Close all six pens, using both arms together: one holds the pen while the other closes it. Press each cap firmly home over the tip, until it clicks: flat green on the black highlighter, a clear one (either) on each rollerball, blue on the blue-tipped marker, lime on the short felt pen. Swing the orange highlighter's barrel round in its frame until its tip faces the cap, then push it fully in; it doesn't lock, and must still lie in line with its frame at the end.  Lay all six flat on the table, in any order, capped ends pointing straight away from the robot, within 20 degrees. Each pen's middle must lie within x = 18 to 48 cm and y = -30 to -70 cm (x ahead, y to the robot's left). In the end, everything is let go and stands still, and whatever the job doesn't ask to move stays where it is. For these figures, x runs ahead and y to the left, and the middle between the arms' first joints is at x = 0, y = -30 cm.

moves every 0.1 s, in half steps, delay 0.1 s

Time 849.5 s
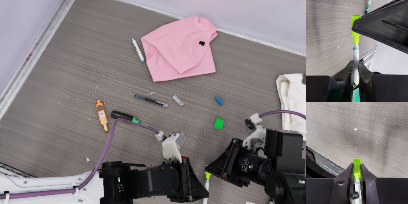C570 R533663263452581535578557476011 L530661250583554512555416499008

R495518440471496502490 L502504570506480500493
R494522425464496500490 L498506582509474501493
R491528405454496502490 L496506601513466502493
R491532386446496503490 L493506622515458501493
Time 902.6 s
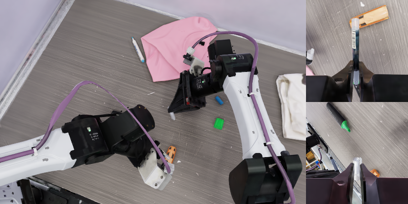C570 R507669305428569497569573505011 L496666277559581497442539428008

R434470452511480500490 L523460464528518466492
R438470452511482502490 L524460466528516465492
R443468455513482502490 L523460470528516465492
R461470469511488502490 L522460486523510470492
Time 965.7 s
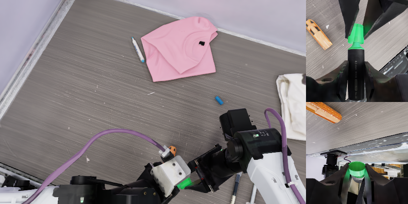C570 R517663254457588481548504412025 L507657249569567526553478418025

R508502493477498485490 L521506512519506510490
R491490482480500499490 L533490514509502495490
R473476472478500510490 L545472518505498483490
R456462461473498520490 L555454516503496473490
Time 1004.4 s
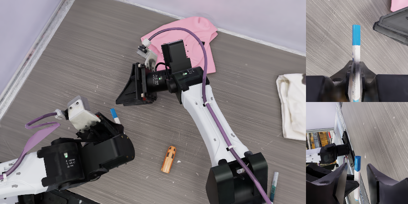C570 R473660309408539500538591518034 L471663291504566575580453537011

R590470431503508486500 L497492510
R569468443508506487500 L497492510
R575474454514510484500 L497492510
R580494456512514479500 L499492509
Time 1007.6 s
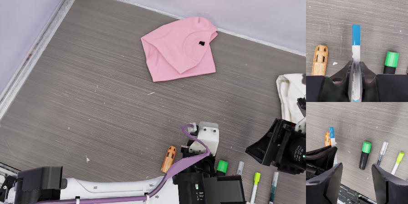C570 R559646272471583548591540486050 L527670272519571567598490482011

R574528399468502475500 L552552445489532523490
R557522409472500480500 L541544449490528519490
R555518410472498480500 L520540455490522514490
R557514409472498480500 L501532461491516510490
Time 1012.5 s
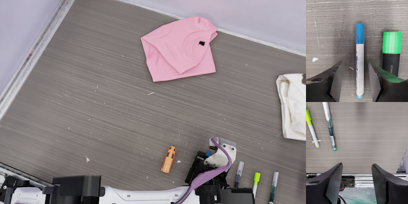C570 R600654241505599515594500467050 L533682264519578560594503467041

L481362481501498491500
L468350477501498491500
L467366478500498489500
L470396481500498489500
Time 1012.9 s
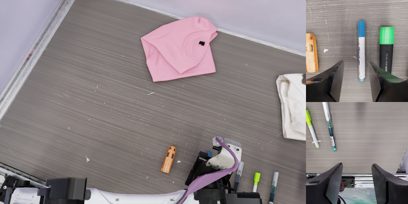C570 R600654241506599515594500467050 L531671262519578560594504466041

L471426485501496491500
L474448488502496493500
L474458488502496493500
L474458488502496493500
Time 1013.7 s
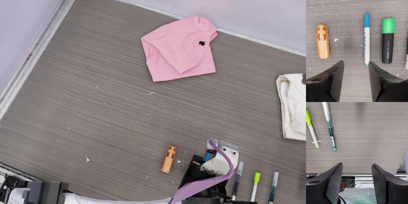C570 R600654241506599515594500466050 L527663259519578559594503466041

L492460496503496490500
L493460498503496490500
L493460498503496490500
L494464500503496490500
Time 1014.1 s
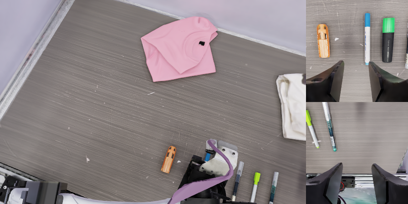C570 R600654241506599515594500466050 L526662258519578559594502466041

L494472502502496495500
L497488503
L497502503
L503506501
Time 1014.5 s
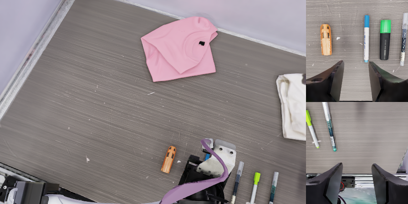C570 R600654241506599515594500466050 L525657258521577560595499468041

L506506500
L508506499
L508506499
L506508500
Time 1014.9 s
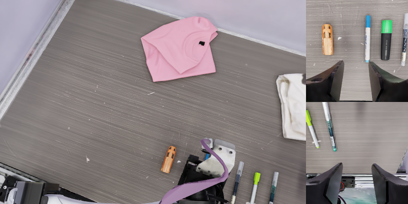C570 R600654241506599515594500466050 L525656258521577560595499468041

L504512501
L502512499
L502508499
hold
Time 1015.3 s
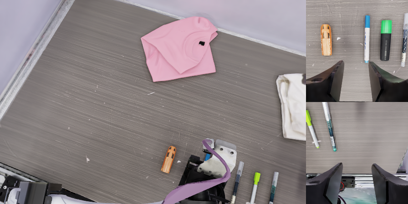C570 R600654241506599515594500466050 L525658258520577560595500468041

hold
hold
hold
hold
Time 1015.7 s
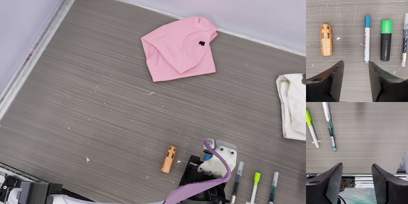C570 R600654241506599515594500466050 L525658258520577561595500468041

hold
hold
hold
hold
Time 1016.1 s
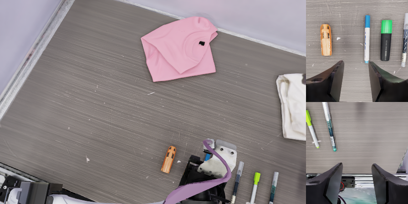C570 R600654241506599515594500466050 L525658258520577561595500468041

hold
hold
hold
hold
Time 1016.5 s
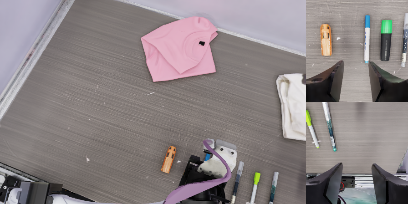C570 R600654241506599515594500466050 L525658258520577561595500468041

done
